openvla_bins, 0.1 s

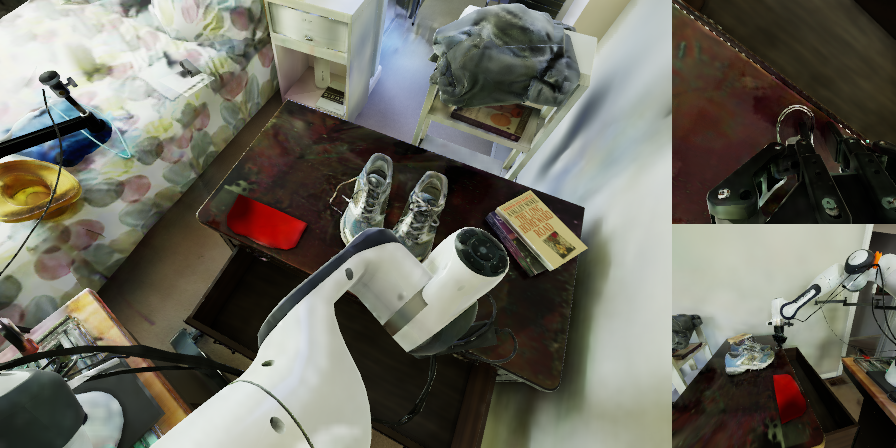R 164 191 686, -3 45 89, -98 15 -11, 21. Camera 709, 1 -46 -89

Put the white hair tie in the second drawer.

128 128 128 128 128 128 62
